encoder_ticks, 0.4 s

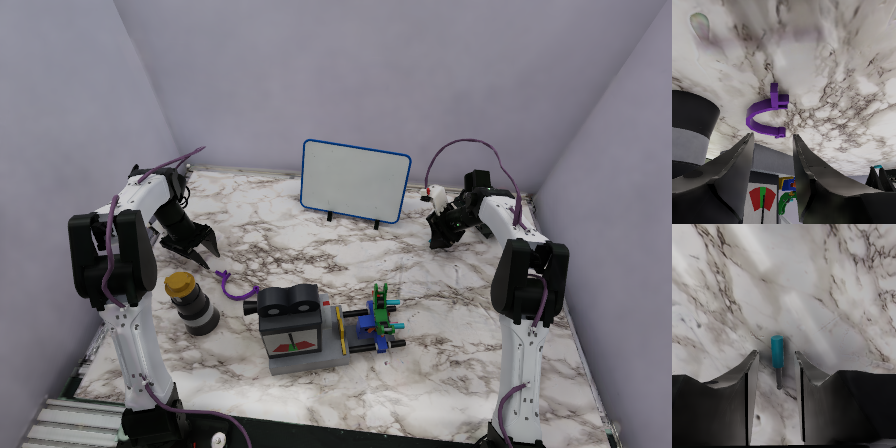R joints 0 142 122 -50 -29 -52, 537 -246 27, 29 49 -83, 85 -53 -2, 33. L joints 14 125 101 -72 10 -53, 376 347 67, -6 -18 -98, 93 -37 1, 35. Camera -77 5 810, 63 4 -78, 9 -100 3
2043,3669,3435,1483,1713,1453,33,2209,3469,3200,1230,2167,1441,35

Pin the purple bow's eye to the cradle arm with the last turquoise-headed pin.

2052,3682,3428,1519,1716,1463,33,2209,3469,3200,1230,2167,1441,33
